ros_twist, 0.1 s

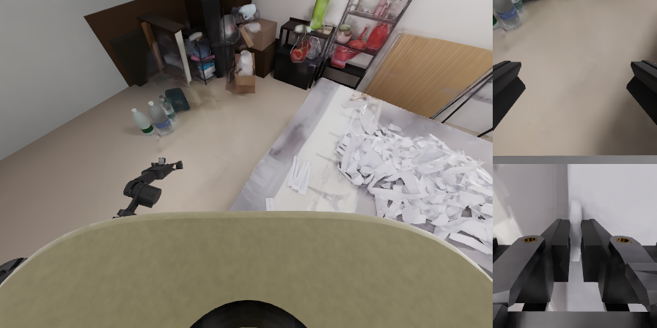R 230 -627 52, 12 -17 -98, -83 -56 0, 8. L 605 405 284, 74 1 -67, 1 -100 0, 78. Base. Camera 119 0 1046, 53 0 -85, 0 -100 0

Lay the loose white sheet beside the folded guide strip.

right_twist: {linear: {x: 0.014, y: 0.000, z: 0.002}, angular: {x: 0.00, y: -0.03, z: 0.00}}
right_gripper: {position: 0.000}
left_twist: {linear: {x: 0.000, y: 0.000, z: 0.000}, angular: {x: 0.00, y: 0.00, z: 0.00}}
left_gripper: {position: 0.078}
cmd_vel: {linear: {x: 0.000, y: 0.000}, angular: {z: 0.00}}
